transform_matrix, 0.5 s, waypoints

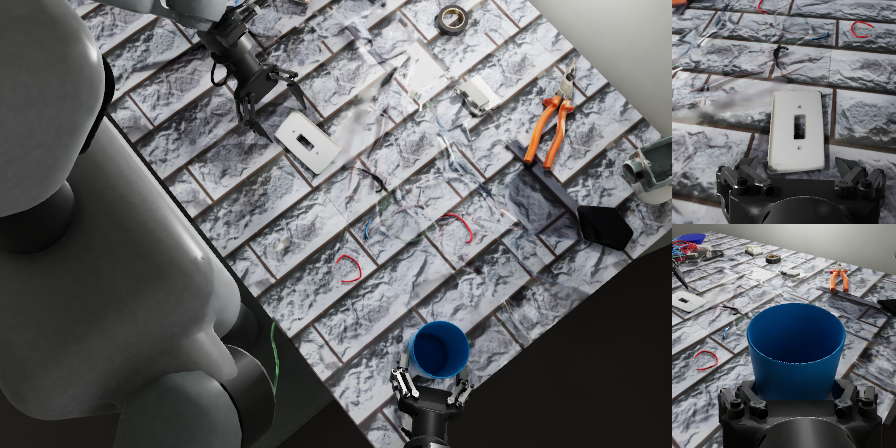R 259 -322 89, 62 52 -58, 64 -76 0, 79. L 331 151 9, 10 -64 -76, -99 -15 -1, 89. Camera 106 -268 1149, 15 18 -97, 78 -63 0
right matrix: 0.445 0.645 0.622 0.259 0.377 -0.765 0.523 -0.322 0.812 0.002 -0.583 0.089; gripper: 0.079
left matrix: 0.109 -0.989 0.103 0.331 -0.756 -0.150 -0.637 0.151 0.645 -0.009 -0.764 0.009; gripper: 0.089

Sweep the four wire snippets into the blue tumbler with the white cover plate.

right matrix: 0.454 0.636 0.624 0.258 0.374 -0.772 0.515 -0.322 0.809 -0.001 -0.588 0.089; gripper: 0.038
left matrix: 0.110 -0.989 0.099 0.328 -0.756 -0.148 -0.637 0.150 0.645 -0.005 -0.764 0.002
